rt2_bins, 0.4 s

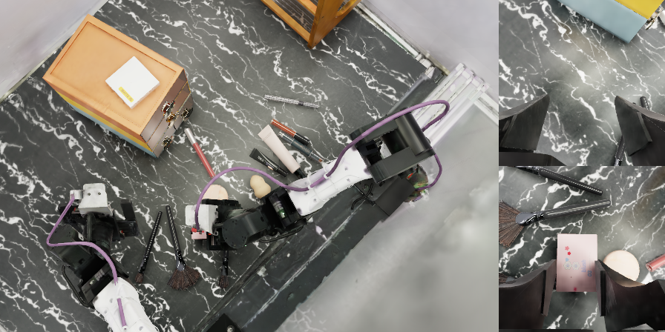R 190 98 48, 58 55 -60, 72 -70 5, 51. L 370 222 89, 62 -56 -54, -67 -75 0, 89. Camera 46 119 1264, 14 -15 -98, -71 -70 0

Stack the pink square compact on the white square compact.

0 128 128 127 128 128 128 146 128 128 128 128 128 128 0
